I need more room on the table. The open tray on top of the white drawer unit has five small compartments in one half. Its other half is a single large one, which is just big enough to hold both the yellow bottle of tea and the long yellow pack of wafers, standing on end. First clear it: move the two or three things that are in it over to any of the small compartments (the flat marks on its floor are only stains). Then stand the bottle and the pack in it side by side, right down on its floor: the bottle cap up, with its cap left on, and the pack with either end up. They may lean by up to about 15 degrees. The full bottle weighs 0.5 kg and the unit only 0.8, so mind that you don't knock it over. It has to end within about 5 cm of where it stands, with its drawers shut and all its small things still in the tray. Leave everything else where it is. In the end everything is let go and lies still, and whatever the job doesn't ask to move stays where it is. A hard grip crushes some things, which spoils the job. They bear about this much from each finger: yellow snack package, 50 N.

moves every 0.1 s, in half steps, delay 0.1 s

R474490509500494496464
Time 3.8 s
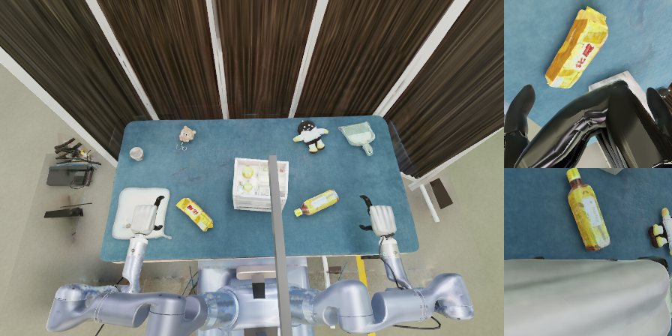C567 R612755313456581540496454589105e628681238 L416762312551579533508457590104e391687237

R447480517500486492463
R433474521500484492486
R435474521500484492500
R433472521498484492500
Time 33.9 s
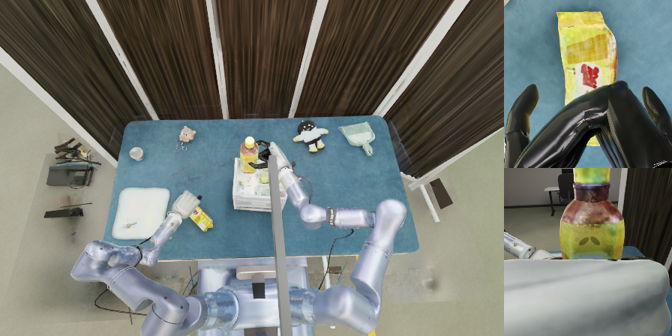C567 R503716352401515508508501600054e596676289 L437787325501600500565500576098e401688264

R498494502
hold
hold
hold
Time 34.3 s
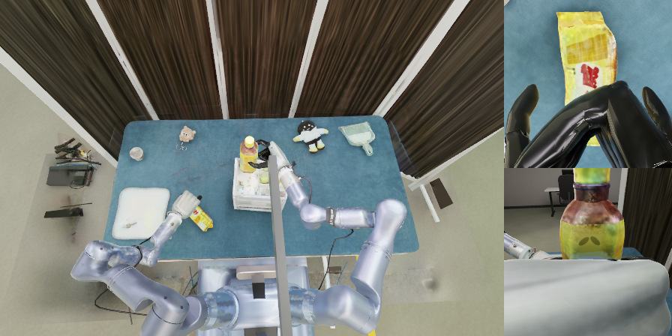C567 R503716352401514508508501600054e596677289 L437787325501600500565500576098e401688264

hold
R498516496
R498534494500500498490
R500552492
R502552498
R502546498
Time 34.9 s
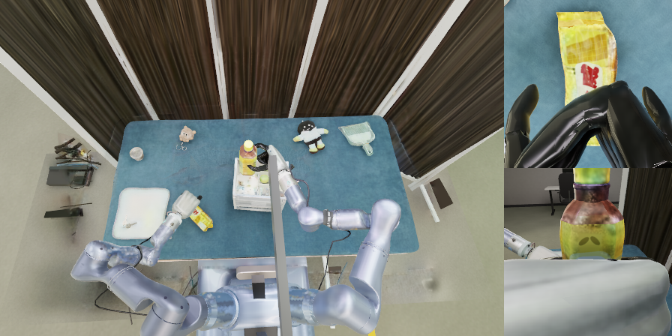C567 R502723352401514508508500600054e595682289 L437787325501600500565500576098e401688264

R502540498
R502532498
R502520498
R500518498
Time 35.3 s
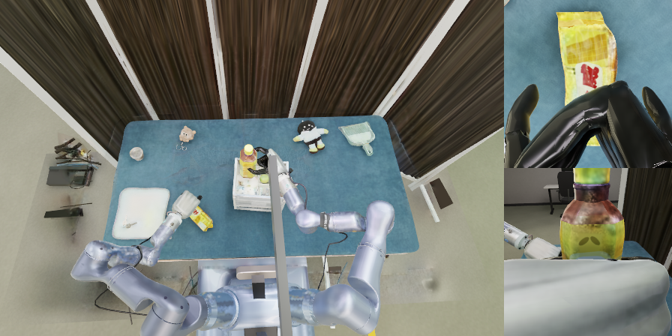C567 R502729351401515508508500600054e594688289 L437787325501600500565500576098e401688264

R500518498
R500522498
R500520498
R500520498
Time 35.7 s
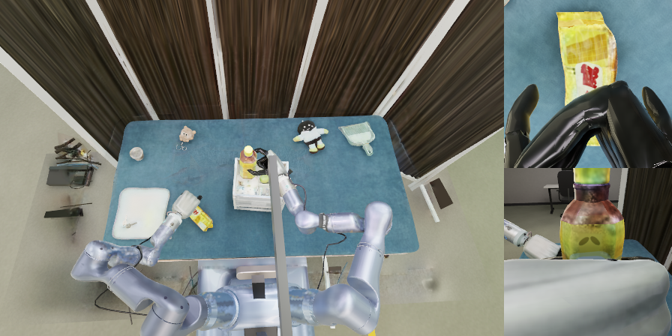C567 R502731352401515508508500600054e594690289 L437787325501600500565500576098e401688264

R500520496
R500514496
R502508498
R502504498
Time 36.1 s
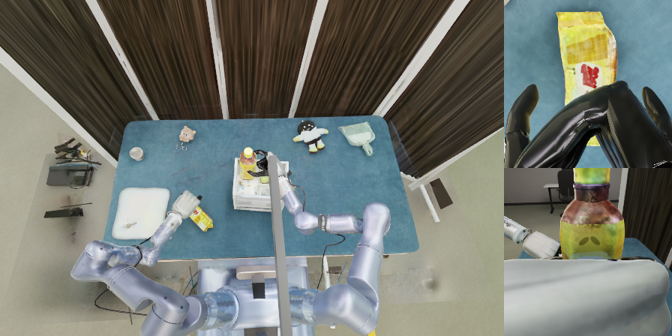C567 R502734352401515508508500600054e594691289 L437787325501600500565500576098e401688264

R502504498
R502504498
R502504498
R500504498
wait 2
R500504498500500500538 L500526500
R500504500500500500538 L500550498
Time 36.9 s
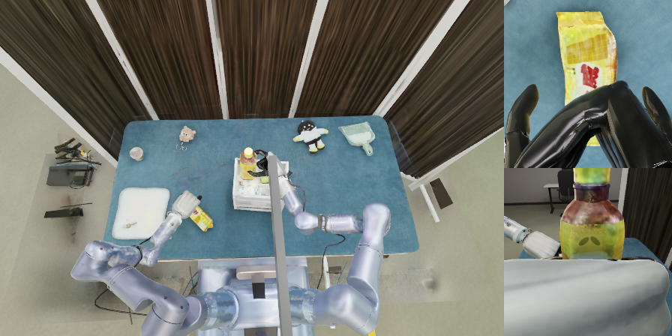C567 R502734351401515508508500600056e594691288 L437788326501600500565499576098e401691264

R500502500500500500529 L500564494498498500500
R500504498498500498507 L502564496
R502502498 L502538498500498500460
R502498498 L502514496500498500460
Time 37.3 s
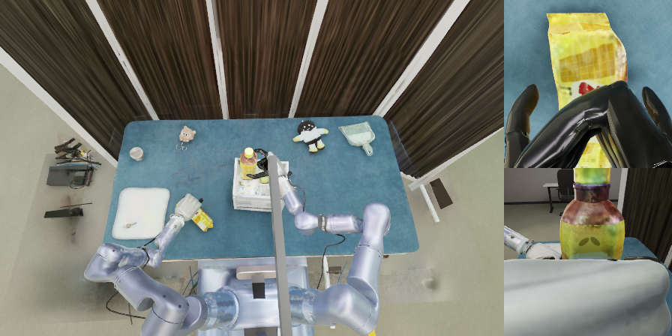C567 R502734352401515508508500600081e594691288 L437799325500600499565500576085e403698264

R512492499 L498500500500498500460
R520486499 L498498502500500500460
R532478502 L500498500500500498460
R534478500 L500498500500500498460
